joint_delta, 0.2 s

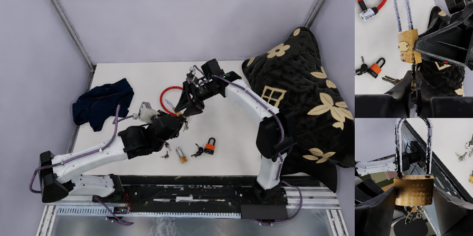R joints 29 108 95 -46 -56 34, 284 27 242, -15 86 -48, 11 -47 -87, 57. L joints -64 69 61 -32 -41 -97, 232 28 264, 84 -24 -49, 35 -46 82, 6. Camera -163 2 965, 50 5 -87, 2 -100 -4

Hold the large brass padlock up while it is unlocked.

R479467435488715637460 L476499499518542504494
